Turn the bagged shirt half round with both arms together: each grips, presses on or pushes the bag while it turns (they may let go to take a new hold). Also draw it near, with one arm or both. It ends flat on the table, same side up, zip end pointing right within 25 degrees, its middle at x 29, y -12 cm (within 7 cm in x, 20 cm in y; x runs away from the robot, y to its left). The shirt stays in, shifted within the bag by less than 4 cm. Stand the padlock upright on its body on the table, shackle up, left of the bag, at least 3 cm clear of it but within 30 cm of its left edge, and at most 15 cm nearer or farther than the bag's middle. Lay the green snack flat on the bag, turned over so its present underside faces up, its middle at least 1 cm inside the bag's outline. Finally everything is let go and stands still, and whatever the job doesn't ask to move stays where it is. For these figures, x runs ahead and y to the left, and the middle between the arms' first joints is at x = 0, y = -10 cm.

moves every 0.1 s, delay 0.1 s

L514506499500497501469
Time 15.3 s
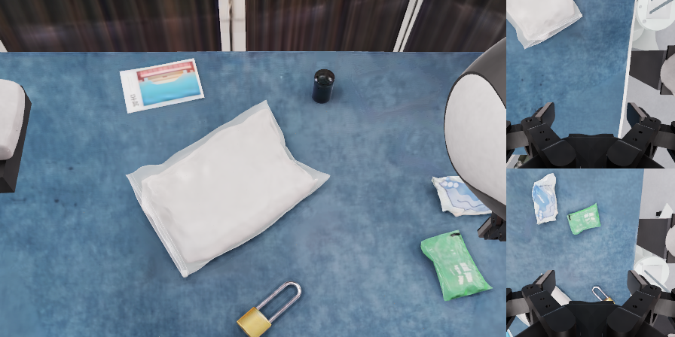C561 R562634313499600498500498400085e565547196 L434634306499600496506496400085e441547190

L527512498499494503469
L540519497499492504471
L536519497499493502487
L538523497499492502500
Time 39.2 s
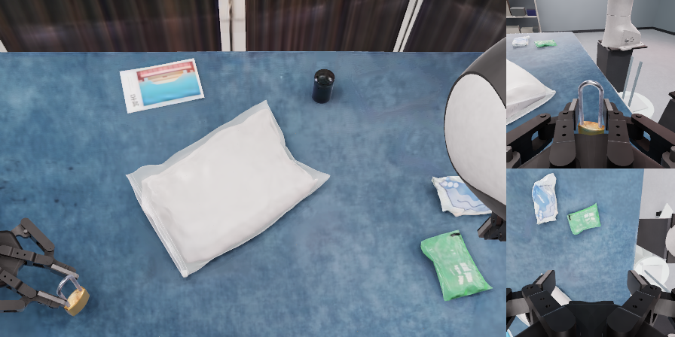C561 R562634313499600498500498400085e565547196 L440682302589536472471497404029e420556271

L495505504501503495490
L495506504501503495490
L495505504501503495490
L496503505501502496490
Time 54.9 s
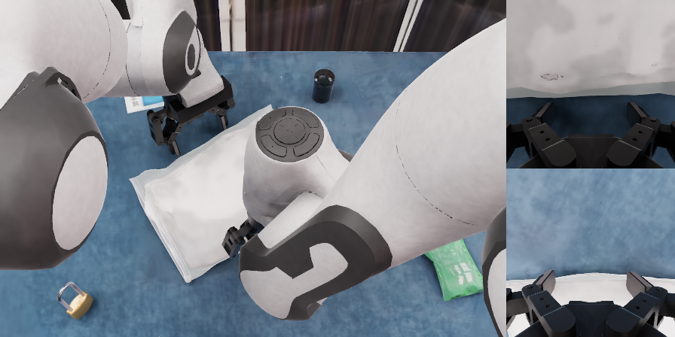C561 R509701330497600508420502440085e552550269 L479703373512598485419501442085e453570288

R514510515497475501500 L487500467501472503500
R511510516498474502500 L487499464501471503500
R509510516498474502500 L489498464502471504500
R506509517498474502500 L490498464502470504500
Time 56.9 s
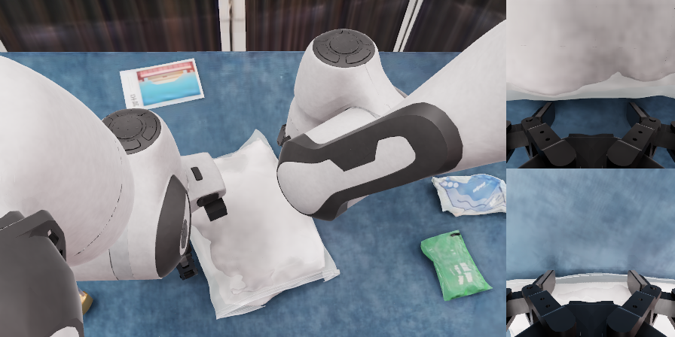C561 R520701349492600495549500413085e571559283 L474705323503600499548498412085e460550261

R475508509492474511500 L519494485501473502500
R474508507491474512500 L520494486501473503500
R473509505490474512500 L519494488500473503500
R472509502488474512500 L520494489499474504500
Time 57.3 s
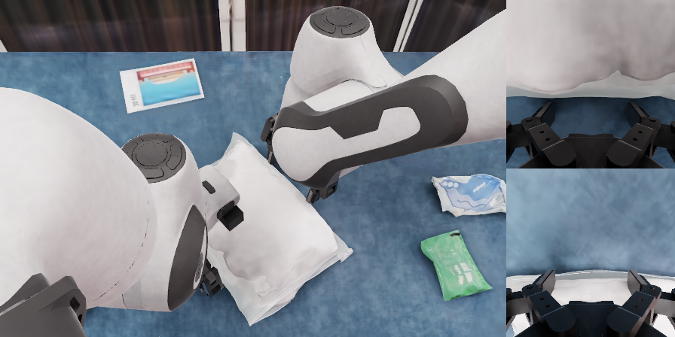C561 R517700353489599487570499429085e576564288 L479705315500600498571498430085e463549256

R471510500487474512500 L520494490498474504500
R470510498486474512500 L521494493498475504500
R470510497486474512500 L521493495498475503500
R470510495486474511500 L522493498498474503500
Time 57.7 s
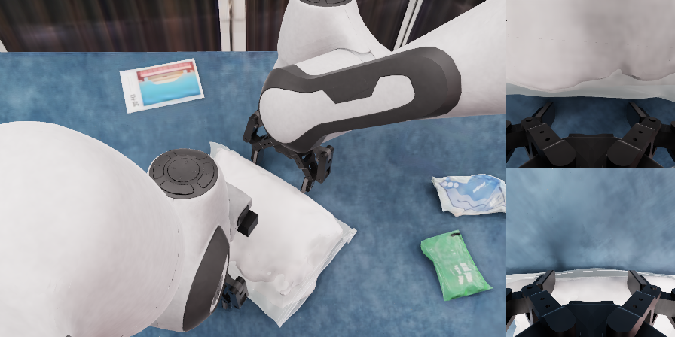C561 R513700354489596476585497448085e578570292 L484705308498600494586499449085e465548252

R469510494486474509500 L523493499498474503500
R473510494490481507500 L518493506499482502500
R474510494491482506500 L519493510499483501500
R477510493492483505500 L519494512499483501500
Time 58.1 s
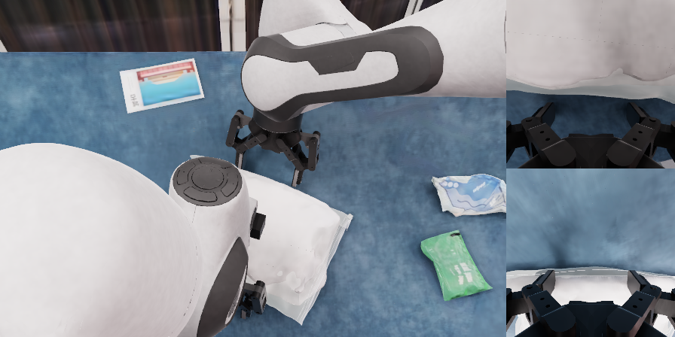C561 R507700354490593464595498469085e578577298 L489705302497599489595499469085e466548250

R480510492492483504500 L519494512499483501500
R484510493493486503500 L518495515501487500500
R486510493494487502500 L518495517502488500500
R488511493494488502500 L517496517502488500500
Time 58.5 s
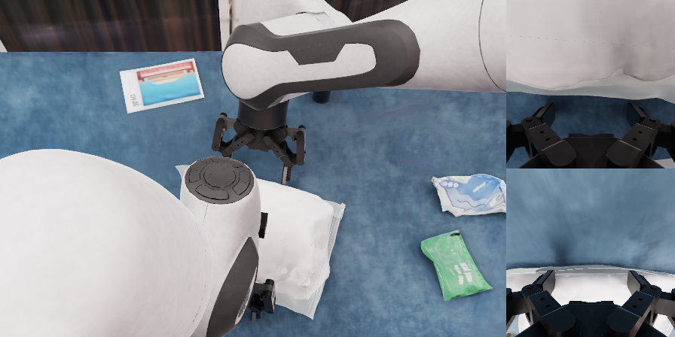C561 R502699353494591458599499483085e574581301 L492704300497599486599500483085e467548249

R489511492494488502500 L518496517502488500500
R489511492494487502500 L518496517502488499500
R489511492494487501500 L518496517502487499500
R490511492494489501500 L516497518502490499500
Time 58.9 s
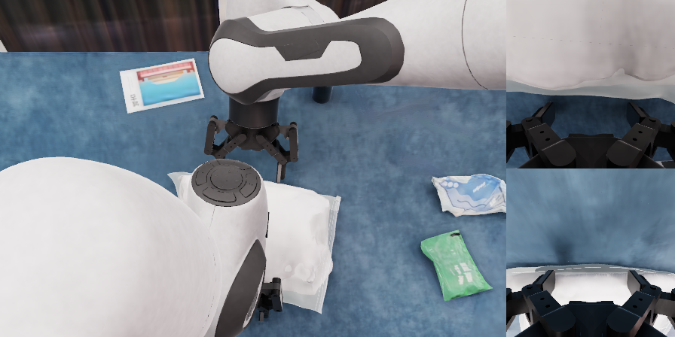C561 R501699353497589455600499492085e572583303 L494704299498599486600501492085e467548249

R493511493495492501500 L513497519502493499500
R496511493496495501500 L512497520502495500500
R498511494497496501500 L511497521502496500500
R499511494497497501500 L510497521502497500500
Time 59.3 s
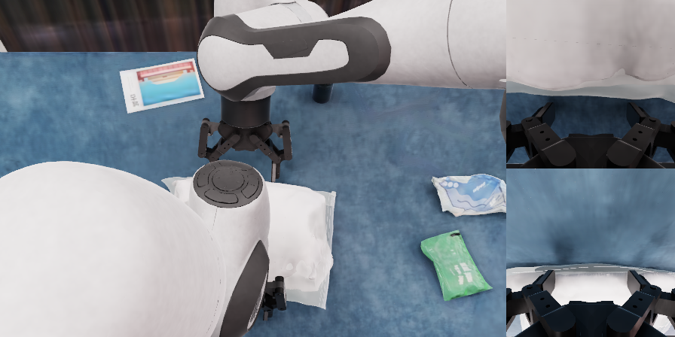C561 R499699352499588453600499497085e570585304 L496704298499599486600500498085e468548248

R499511494497497501500 L510497521502498500500
R499511494497497500500e498508504 L508498520503498500500
R499510492497497500500e498507504 L504500517
R499510490497498500500 L500502514
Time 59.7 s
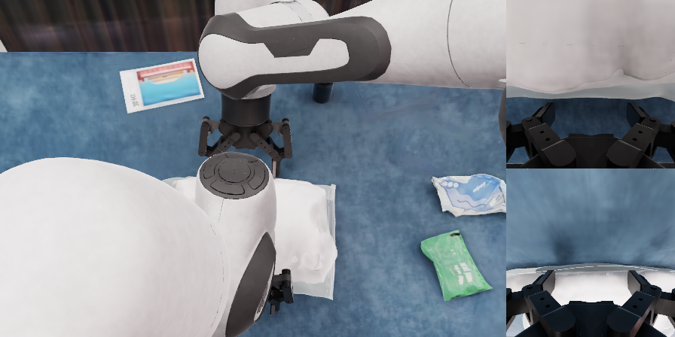C561 R499700354499589454600500498085e570586304 L498702301501599486600499499085e468548248

R499510489497498500500 L499503513
R499510489497498500500 L499503513
R499510489497498500500 L497495500
R499510489497498500500 L495487488501499501500
R499510489497498499500 L494487487
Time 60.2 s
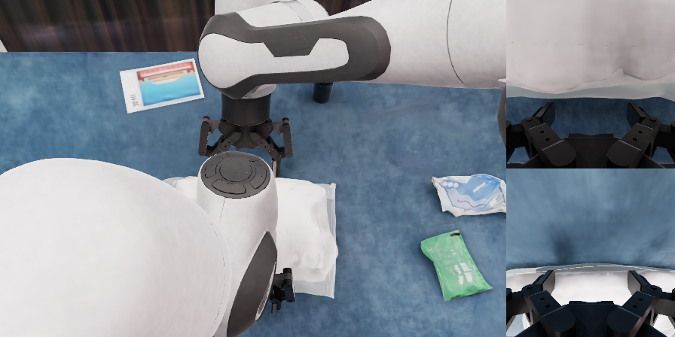C561 R499700354499589454600500498085e570586304 L499702300500599486600500501085e467547248

R498510490497499499500 L488474488
R498510491 L481462489498502499500
R499509493 L476452491497501498500
R499507497 L479459490496501497500
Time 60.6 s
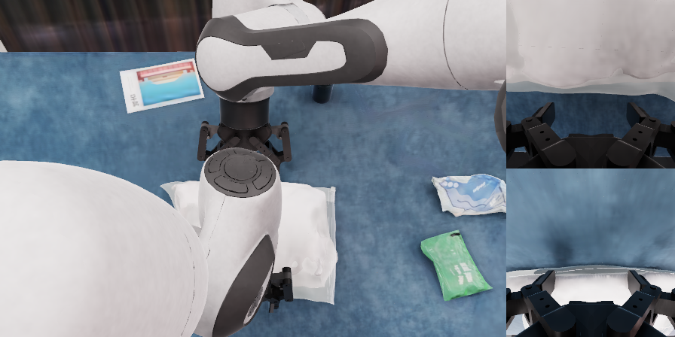C561 R499701352500588452600500499085e569587304 L497697300498599486600503501085e462545245

R499505493500500500500 L479458490497501497500
R499502489500499500500 L476459488497502498500
R498499486 L473458487496502499500
R498497489 L479467487497502499500
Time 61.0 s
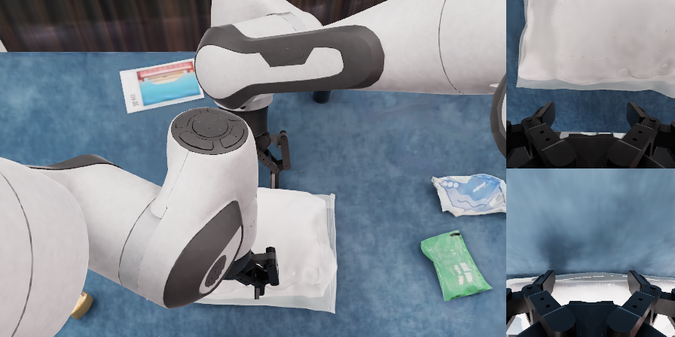C561 R498703348501586449600499501085e569588305 L491683301499598482600501502085e444541240

R498495486 L474469492500502499500
R498494481503500501500 L469472497502503499500
R498494473502499501500 L463471500503503500500
R499494476 L470478497502502500500
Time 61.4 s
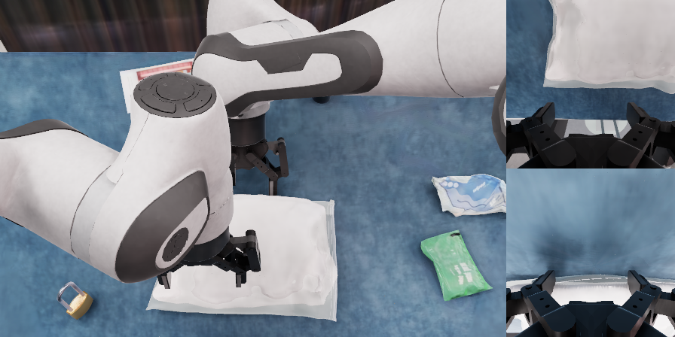C561 R497704344502586449600500503085e570587304 L484674303500598482600500502085e432540235

R500494474 L469480500504502499500
R501494473 L466483503506503500500
R501494470502501500500 L461484507507503500500
R502494475 L468488503506503500500
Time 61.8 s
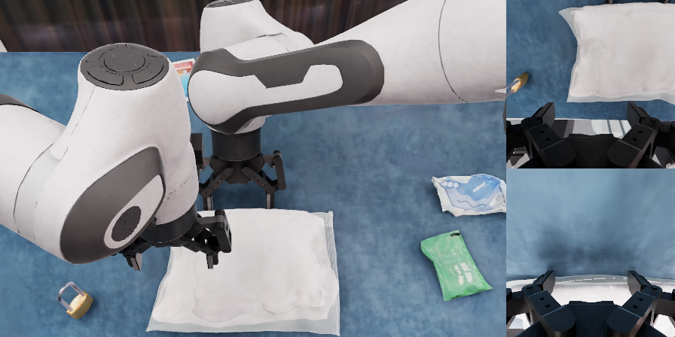C561 R496704338503586448600500505085e570585303 L476668307501599485600500503085e425541230

R502494476 L467487504506503500500
R502494478502502500500 L467487505506505500500
R503493480502503500500 L467487506506505500500
R503494481502503500500 L468488505506505500500
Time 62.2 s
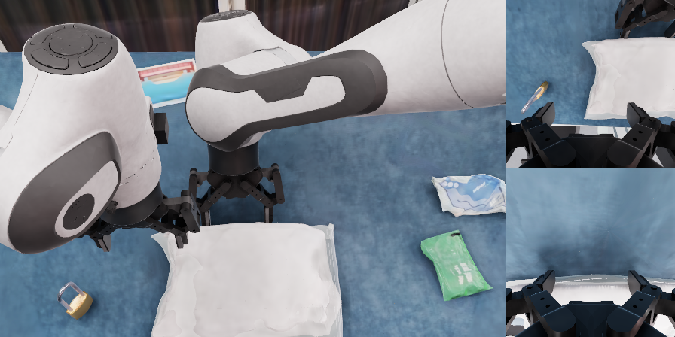C561 R496704332504585448600500508085e571582302 L466663312500600492600500505085e420542225

R503494486502503500500 L477492500504506500500
R503494490502503500500e502483490 L481493498504506500500
R503493493502503500500 L484495497503506500500
R503493495502504500500 L484496497503506501500
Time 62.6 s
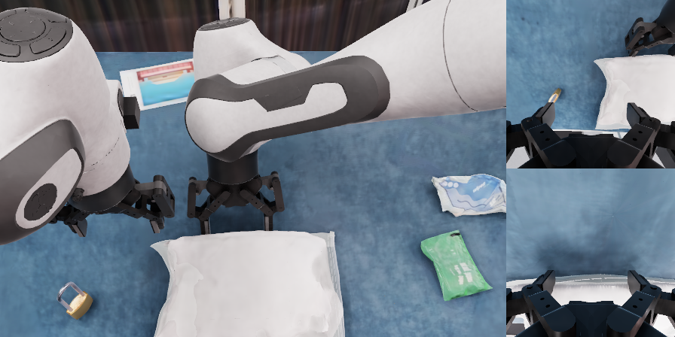C561 R496704329504585448600500508085e571581302 L461661315501600495600499505085e417542221

R503493496502504500500 L484497497503506501500
R503493497502504500500 L485497497503506501500
R503493498502504500500 L486497497503506501500
R504494499502503500500 L487497497503506501500
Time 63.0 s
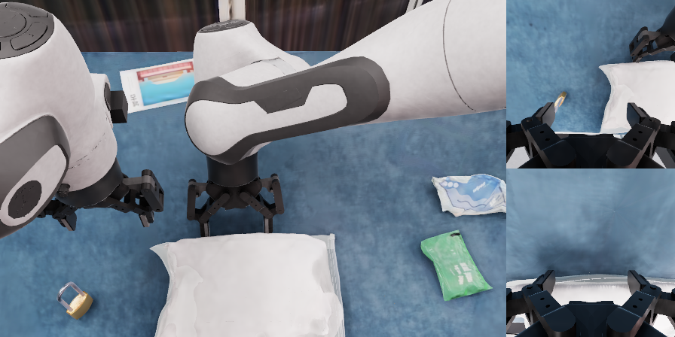C561 R496703328504585448600500507085e572580301 L457659316501600497600499505085e416543220

R504494501502502500500 L487496497503506501500
R503495502 L488497496502506501500
R501497502 L491498495502506500500
R499499502 L493499494501506501500
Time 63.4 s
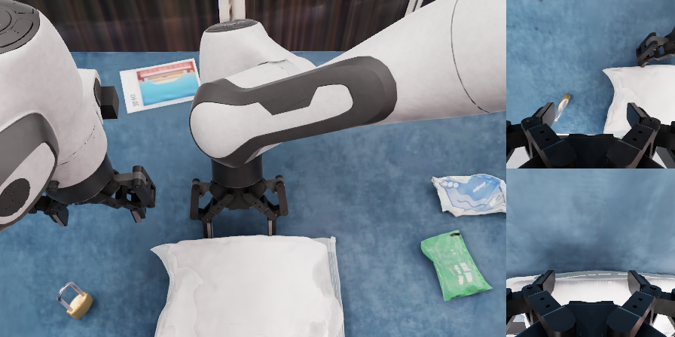C561 R497702328503586449600500505085e572578299 L455658317501600499600499505085e416543219

R498501501 L494500494501506501500
R497502501 L494500494501506501500
R497502501 L494500494501506501500
R497502501 L496500493501505501500
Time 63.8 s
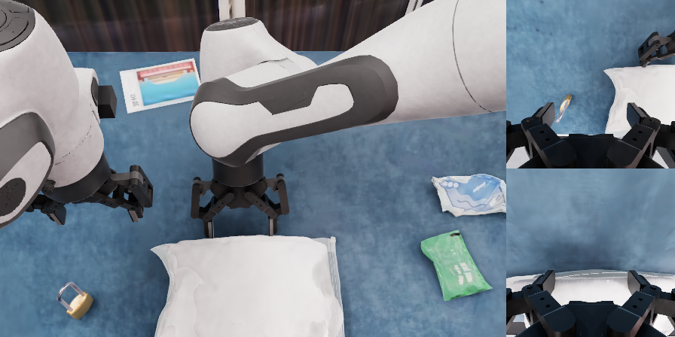C561 R497701328503586450600499505085e572577299 L454658317500600499600500503085e415543218

R497502501 L498501493501503500500
R497502501 L499501494
R497502501 L500501496
R497502501
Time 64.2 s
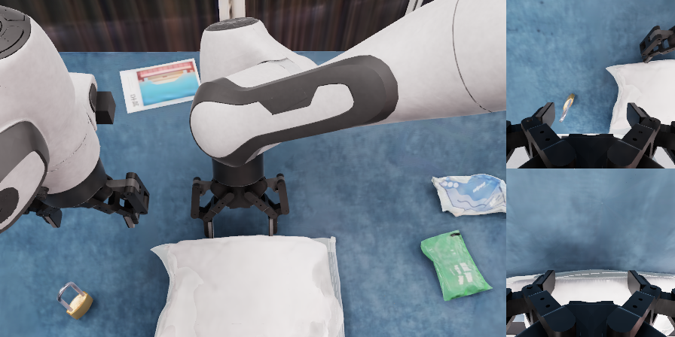C561 R497701328503586450600499505085e572577299 L454658315500600500600500500085e413544216

R497502501
R497502501 L501501502
R497502501 L500501503
R498501501 L500501503
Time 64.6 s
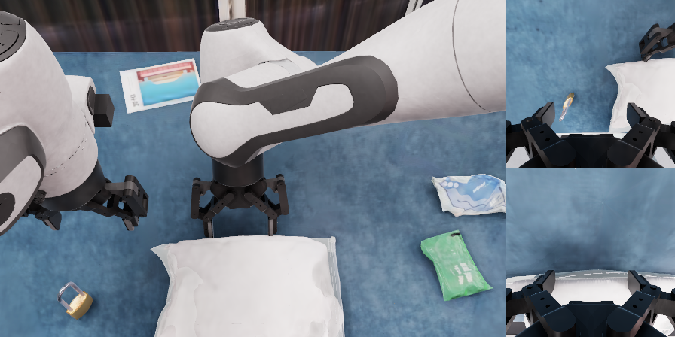C561 R497702328503586450600500505085e572577299 L454658315500600500600500500085e413544215

R498500502 L500501503
R499500502 L500501503
R499499502 L500501502
L500501502
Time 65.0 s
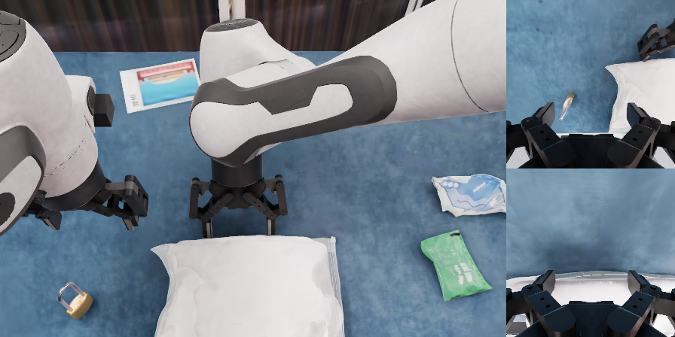C561 R497702328502586449600500505085e572578299 L454658315500600500600500500085e413544215

L500501502
L500501502
hold
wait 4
R502500499
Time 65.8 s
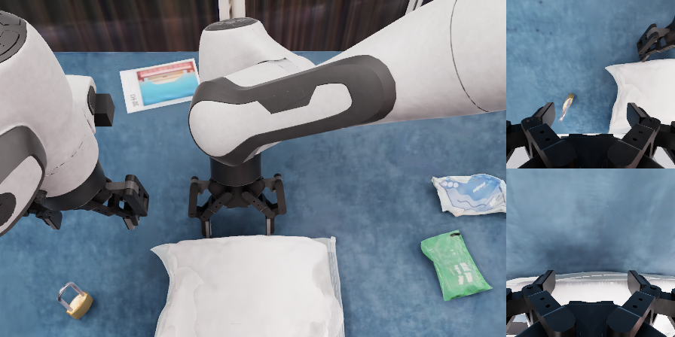C561 R496702328502586449600500505085e572578299 L454658315500600500600500500085e413544216

hold
hold
hold
hold
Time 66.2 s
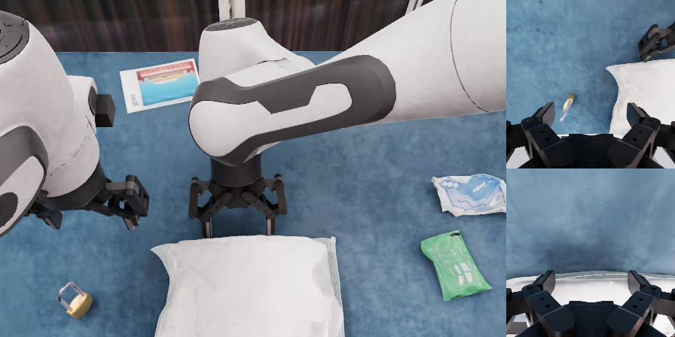C561 R497702328502586449600500505085e572578299 L454658316500600500600500500085e414544216

hold
hold
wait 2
R500491513 L499499509
R500483525 L498498519
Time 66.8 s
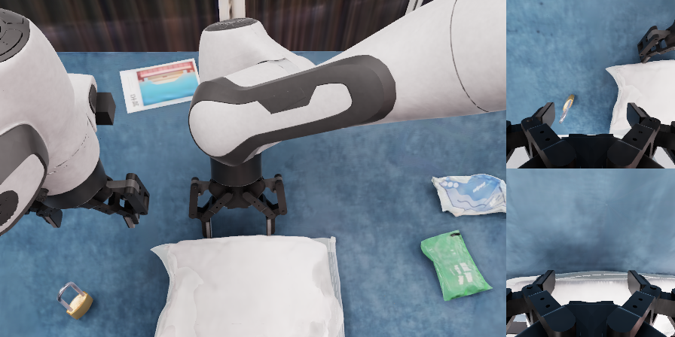C561 R497702328503586449600500505085e572578299 L454658316500600500600500500085e414543217

R500483525 L498499518
R499473520 L499502524
R498465511 L500506527
R498456506 L501509532498501497500
